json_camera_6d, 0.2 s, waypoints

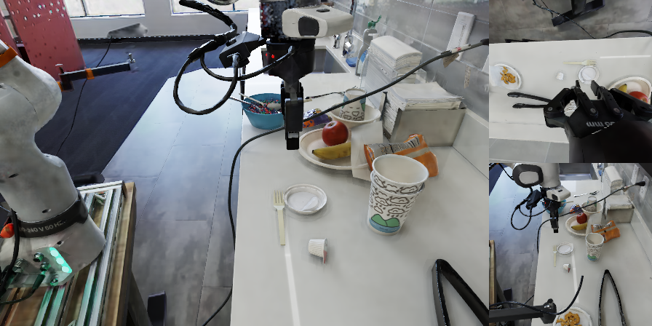R 84 -43 532, 9 87 48, 7 -48 87, 35. Camera 446, -4 -83 -55
{"arm": {"position": [0.084, -0.043, 0.532], "rotation": [-0.993, 0.048, 0.105, 0.069, -0.482, 0.873], "gripper": 0.035}}

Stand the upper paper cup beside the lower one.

{"arm": {"position": [0.132, -0.052, 0.520], "rotation": [-0.996, 0.029, 0.083, 0.059, -0.485, 0.872], "gripper": 0.036}}
